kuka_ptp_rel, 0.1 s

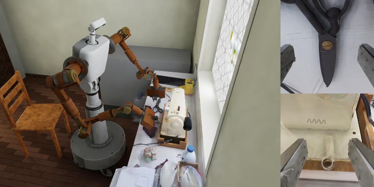R joints 122 -102 -94 -96 -11 60 12, 545 -143 116, 80 16 -58, 19 -98 -1, 33. L joints 37 91 -46 -89 -28 117 20, 423 209 67, 4 17 -98, -100 -6 -6, 51. Camera 791 -1241 1163, -28 78 -56, 94 34 0

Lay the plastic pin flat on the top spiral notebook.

R: PTP_REL {A1 0.74, A2 1.36, A3 -1.43, A4 1.31, A5 0.57, A6 -0.26, A7 1.46}
R: GRIP(26.6)
L: PTP_REL {A1 0.69, A2 -0.33, A3 0.41, A4 0.96, A5 0.43, A6 -1.71, A7 0.46}
L: GRIP(47.5)
